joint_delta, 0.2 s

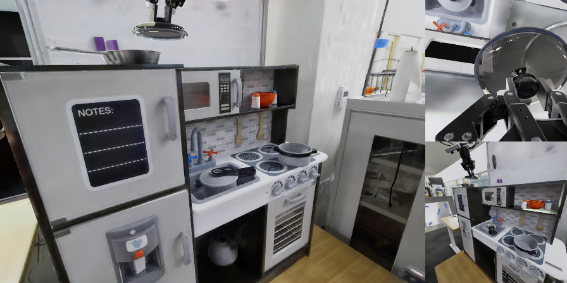R joints 12 3 0 -96 1 120 2, 652 141 466, 35 10 -93, -18 98 4, 30. Camera 157 332 342, 80 -51 -30, -55 -84 -4

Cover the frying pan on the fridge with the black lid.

R509515504525467472536470
